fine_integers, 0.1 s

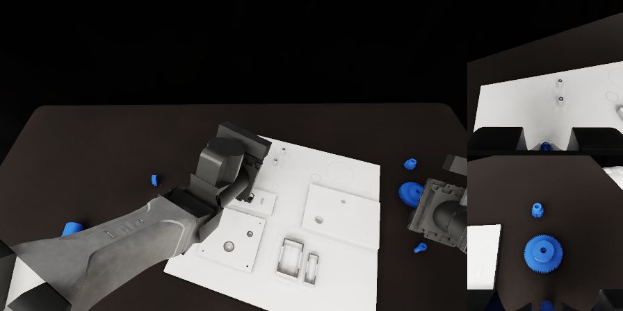R 398 -412 29, 65 -27 -71, -38 -93 0, 36. L 503 -68 34, 74 -47 -48, -53 -85 0, 11. Camera 175 -36 559, 59 0 -80, 0 -100 -1
39792,-41180,2922,27252,-5336,11241,3569,50272,-6751,3418,23891,-6918,14134,1056

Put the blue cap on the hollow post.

39794,-41180,2922,27242,-5357,11267,3549,50326,-6777,3159,24987,-7226,12636,0
